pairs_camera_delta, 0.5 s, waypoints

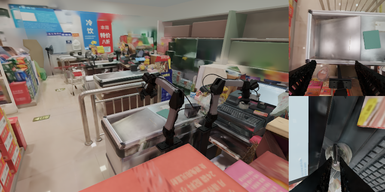R 968 58 1431, 45 64 62, -50 76 -42, 21. L 18 22 1296, -24 67 70, 86 -19 47, 94. Camera 836, 0 -93 -37

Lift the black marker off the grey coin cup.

R: position x=+10 y=+14 z=+15 rotation rx=+0.5 ry=+0.3 rz=+0.3 grip=+1 | L: position x=+0 y=+0 z=+0
